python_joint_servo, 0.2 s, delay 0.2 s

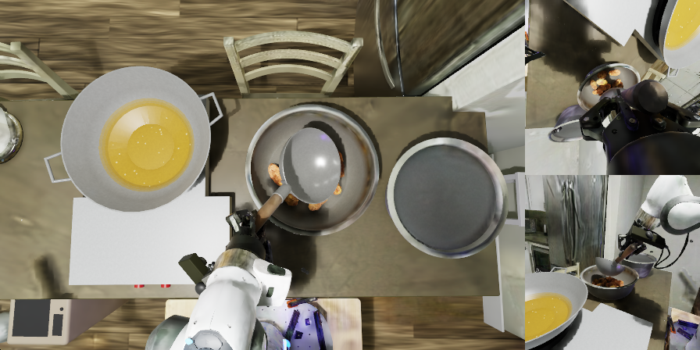R joints -13 -48 15 -151 3 131 60, 422 4 307, 44 -15 -88, 79 53 31, 31. Camera 454 -13 1011, 10 1 -99, -1 -100 -1
arm.servo_j([-0.218, -0.834, 0.263, -2.630, 0.050, 2.282, 1.040])
arm.gripper.move(0.031)

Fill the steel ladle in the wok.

arm.servo_j([-0.095, -0.841, -0.138, -2.552, 0.286, 2.172, 0.784])
arm.gripper.move(0.000)
